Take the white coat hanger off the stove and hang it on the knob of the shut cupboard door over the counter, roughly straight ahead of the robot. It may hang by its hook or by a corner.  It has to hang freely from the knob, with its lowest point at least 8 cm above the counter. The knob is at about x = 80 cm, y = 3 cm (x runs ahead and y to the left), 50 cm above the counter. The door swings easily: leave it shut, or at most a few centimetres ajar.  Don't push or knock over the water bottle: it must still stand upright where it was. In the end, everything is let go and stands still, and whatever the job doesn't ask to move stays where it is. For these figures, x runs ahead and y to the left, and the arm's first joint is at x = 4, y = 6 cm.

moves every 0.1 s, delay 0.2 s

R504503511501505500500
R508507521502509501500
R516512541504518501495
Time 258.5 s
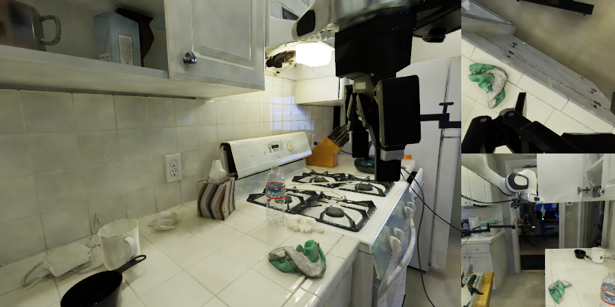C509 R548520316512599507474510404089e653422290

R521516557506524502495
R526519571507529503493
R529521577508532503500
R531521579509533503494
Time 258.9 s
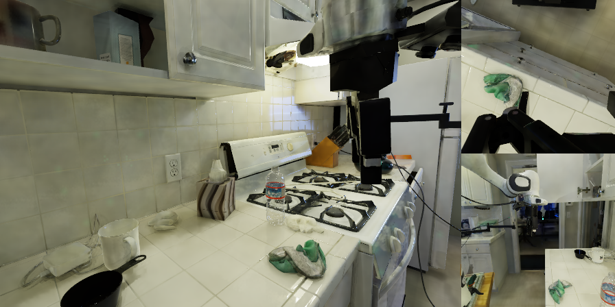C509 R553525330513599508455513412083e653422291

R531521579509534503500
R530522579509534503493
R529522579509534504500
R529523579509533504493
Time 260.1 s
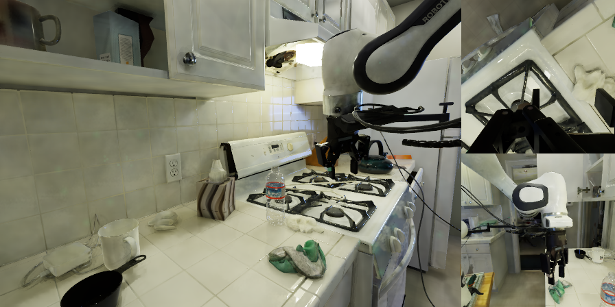C509 R583544400515597517401515497062e640423309

R524524588509532504500
R524525588509533504494
R524526588509533505500
R524527589510533505492
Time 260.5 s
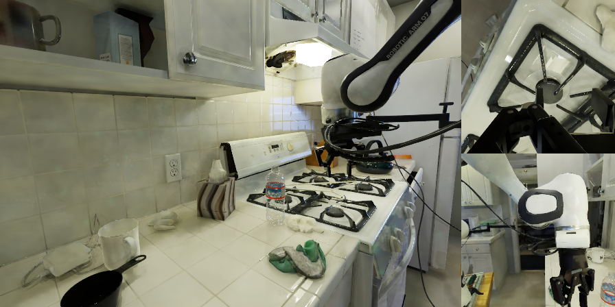C509 R592550423515597519405509531055e634427323

R524527589510533505500
R524529589509534506493
R523529589509534507500
R521529585509532508494
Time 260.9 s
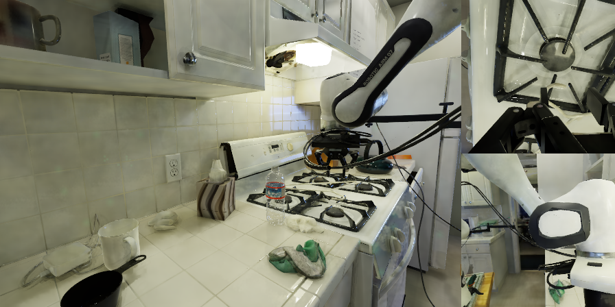C509 R602557446518596523420500561046e629435337

R519528581509531507500
R515525569508527506500
R511522561507523506500
R506517548506518505500
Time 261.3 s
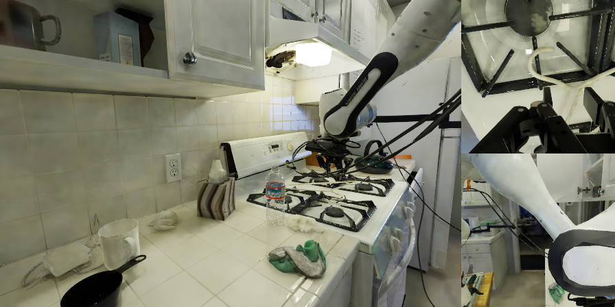C509 R610565467519595525443490582040e625446350

R504512539505514504500
R502507528504509503500
R500503519502506502500
R498500512501504502500
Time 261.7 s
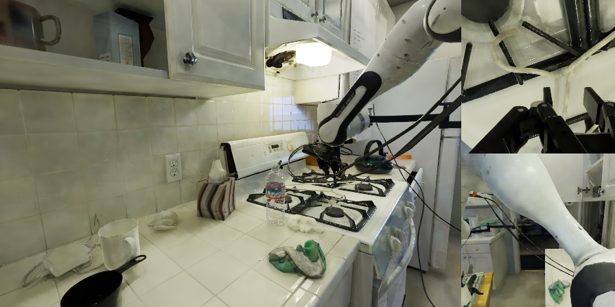C509 R613570477519594526456484589040e624454357

R498499509501503501500
R499499507
R499499506
R500500504
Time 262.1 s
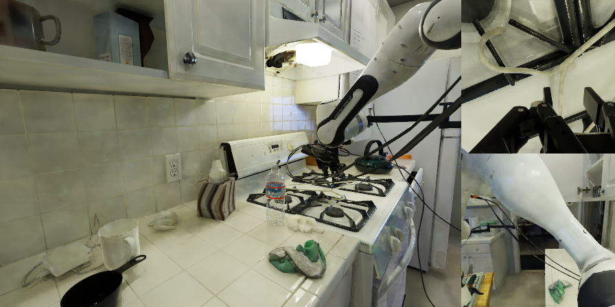C509 R613570479519594527458483589040e623456359

R500500502
hold
hold
hold
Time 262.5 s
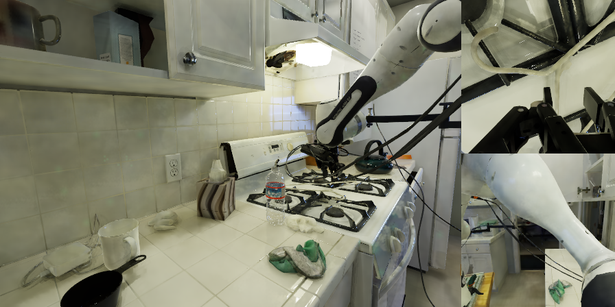C509 R612570481519594528459482590040e623457359

hold
hold
hold
R507512505500498501500
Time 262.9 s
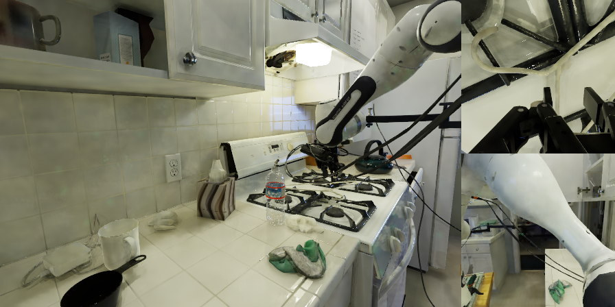C509 R612570481519594527460483590040e623458360

R514524511501496502500
R513523511501496502500
R513528516502495502500
R509530518503494502500
R504532518503495502500
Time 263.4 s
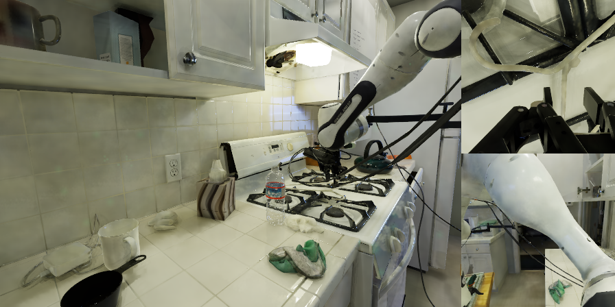C509 R617576482519595526460483590040e624461362

R502534518502495502500
R499524514502496502460
R497514512502496503460
R496505510502496503463
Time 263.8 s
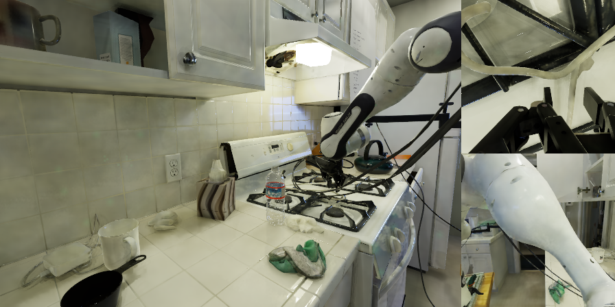C509 R620585485519594527458483589037e624466365

R495500508502496502473
R496498506502496502483
R496499505501496502493
R497500504501497502493
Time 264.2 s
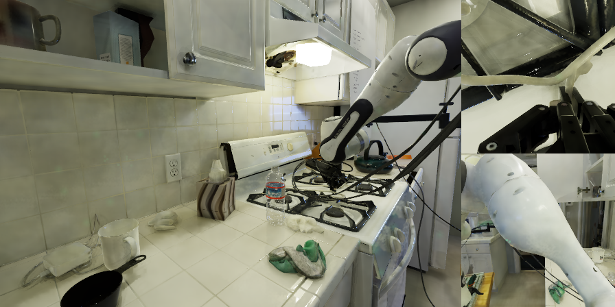C509 R619586486518594528458482589007e625468367

R498499504501498501493
R499499503
R499499502
R499500501
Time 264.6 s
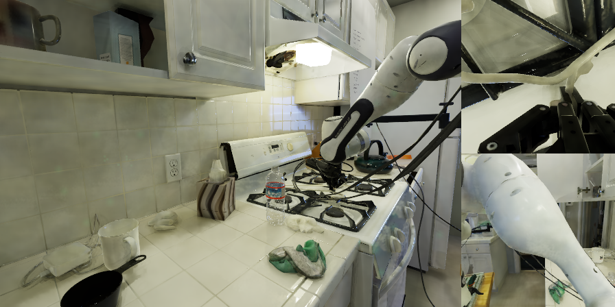C509 R619586487516594529456481588007e626468367

hold
R498487498
R498474496
R494460485
R491448473
R493456470
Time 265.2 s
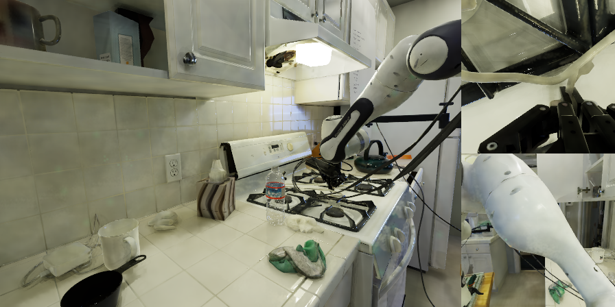C509 R618583488515594530455479587007e625466366

R499470469
R506486471496502498493
R511496475496502497493
R512500479496502497493
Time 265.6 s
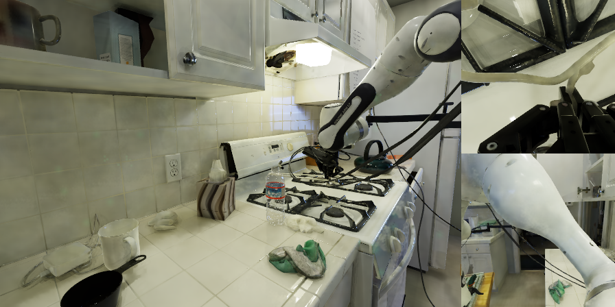C509 R613572486513594533454476586007e625460362

R509499482497502498493
R505498486498502498493
R502498491
R501499496
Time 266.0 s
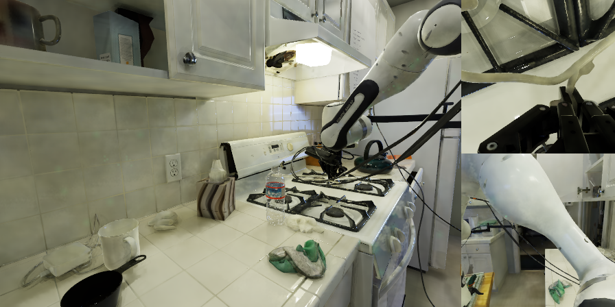C509 R616573482515594530455480587007e625457360

hold
R500501502
R501501503
R500501504
